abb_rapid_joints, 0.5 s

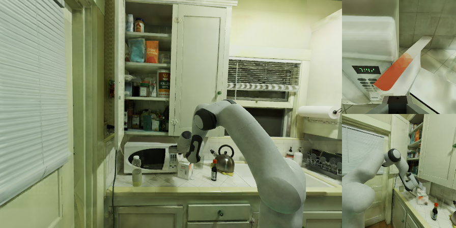R joints 22 40 -32 -106 -42 189 109, 740 -17 208, 68 -19 -71, -26 -96 0, 0. Camera -246 510 600, 91 -40 -6, -40 -92 4
MoveAbsJ [21.8,40.4,-31.6,-106.3,-41.6,188.6,108.6], vmax, fine, tool0;
g_MoveTo 0.0;

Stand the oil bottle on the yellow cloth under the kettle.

MoveAbsJ [20.5,29.0,-20.0,-112.0,-41.8,178.6,101.1], vmax, fine, tool0;
g_MoveTo 55.3;
